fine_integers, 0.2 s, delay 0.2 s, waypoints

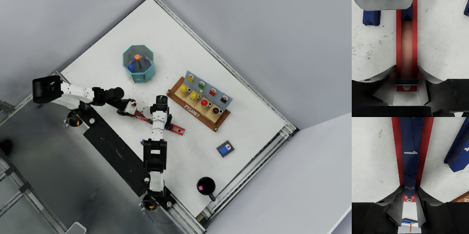R 277 -82 27, -6 2 -100, 90 42 -5, 20. L 194 100 19, 31 -70 -64, -91 -41 0, 40. Camera 116 -321 1487, 15 16 -98, 72 -70 0
27679,-8245,2692,-16516,-25970,318,1955,19370,10029,1950,20946,-13517,9725,3998

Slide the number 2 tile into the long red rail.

27817,-8932,3010,-16828,-25926,481,0,19366,9976,1951,20981,-13539,9726,0
